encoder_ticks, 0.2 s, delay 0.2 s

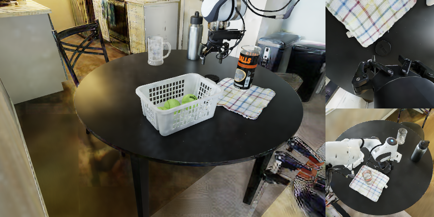R joints -2 44 -13 -87 13 129 9, 694 -151 80, -1 1 -100, 46 89 0, 88. Camera 78 645 461, 65 -51 -56, -61 -79 0
2025,2549,1902,1061,2192,3516,2149,88

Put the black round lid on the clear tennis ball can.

2031,2540,1898,1044,2186,3522,2139,88
